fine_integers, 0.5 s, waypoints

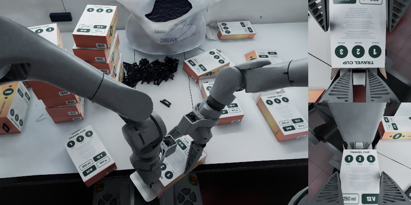R 340 -108 58, -29 47 -84, 86 52 0, 117. L 279 -10 25, 0 0 -100, -86 -52 0, 37. Camera 16 -10 804, 61 -5 -79, -8 -100 0
33994,-10787,5837,-12816,-22738,-3781,11716,27865,-1035,2498,-27320,15431,-18,3688

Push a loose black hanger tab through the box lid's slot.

34187,-10695,5924,-12770,-22826,-3800,11395,27952,-990,1711,-27305,15439,2,3599
